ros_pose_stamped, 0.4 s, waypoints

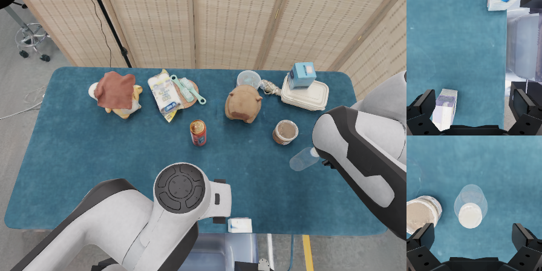R 464 -358 215, 1 0 -100, -100 -6 0, 85. L 268 15 205, 0 0 -100, -100 -4 0, 85. Camera 225 -20 833, 37 4 -93, 9 -100 0
right_pose: {position: {x: 0.4635, y: -0.3582, z: 0.2153}, orientation: {x: -0.728, y: 0.685, z: -0.003, w: 0.000}}
right_gripper: {position: 0.0849}
left_pose: {position: {x: 0.2681, y: 0.0150, z: 0.2049}, orientation: {x: -0.723, y: 0.691, z: -0.002, w: 0.001}}
left_gripper: {position: 0.0849}

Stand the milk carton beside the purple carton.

right_pose: {position: {x: 0.4700, y: -0.3644, z: 0.2112}, orientation: {x: -0.729, y: 0.685, z: -0.003, w: 0.001}}
left_pose: {position: {x: 0.2412, y: -0.0863, z: 0.1607}, orientation: {x: -0.734, y: 0.679, z: -0.002, w: 0.001}}
